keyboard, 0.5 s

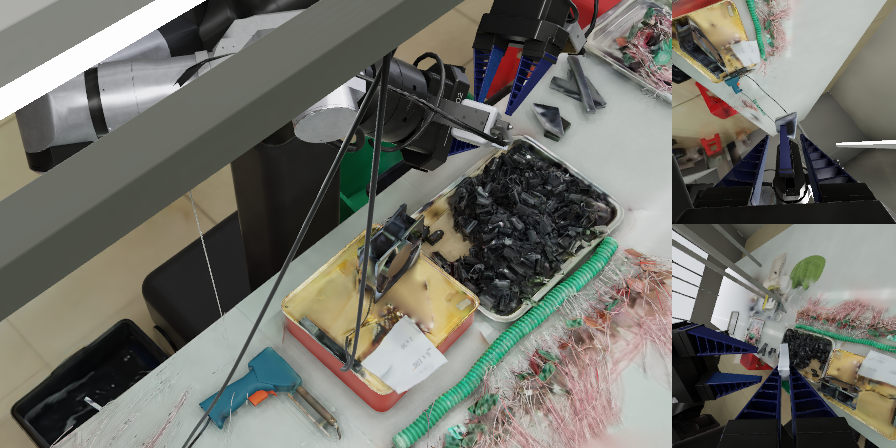R 176 777 675, 74 63 25, -29 62 -73, 12. L 196 755 709, -29 63 -72, 61 -46 -64, 48. Camera 1227, 0 82 58, 100 0 0

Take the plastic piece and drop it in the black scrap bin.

R> a12 f15 s28 i1 e2 j2 x12 L> d1 r3
